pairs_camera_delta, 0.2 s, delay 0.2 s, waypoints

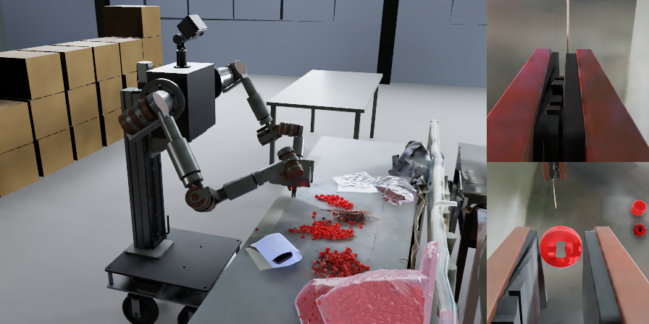R 188 94 1790, 17 43 88, 97 8 -23, 12. L 207 130 1921, -13 93 -34, -98 -8 16, 1. Base. Head 0 50. Camera 866, 0 -94 -34

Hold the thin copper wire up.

R: position x=+1 y=+3 z=+11 rotation rx=+0.8 ry=-0.4 rz=-0.6 grip=-12 | L: position x=+2 y=+0 z=-7 rotation rx=-4.5 ry=+3.2 rz=+1.0 grip=-1 | base forward=+0 left=+0 turn_left=+0.0 | head pan=+0.0 tilt=-0.1
